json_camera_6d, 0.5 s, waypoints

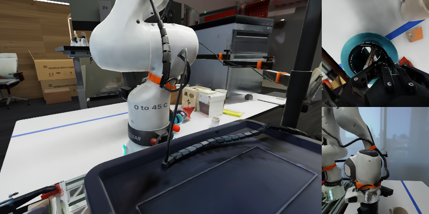R 9 23 877, 0 95 30, -4 -30 95, 13. Camera 376, 0 -95 -31
{"arm": {"position": [0.009, 0.023, 0.877], "rotation": [-0.999, 0.007, -0.038, -0.039, -0.300, 0.953], "gripper": 0.013}}

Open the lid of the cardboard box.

{"arm": {"position": [0.006, 0.024, 0.877], "rotation": [-0.999, 0.016, -0.031, -0.035, -0.308, 0.951], "gripper": 0.034}}
